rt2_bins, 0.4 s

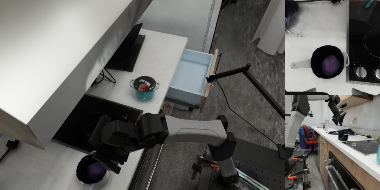R 358 305 158, 61 26 -75, 37 -93 -2, 72. Camera 68 515 883, 40 -52 -75, -79 -61 0

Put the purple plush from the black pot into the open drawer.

0 130 137 128 127 128 133 7
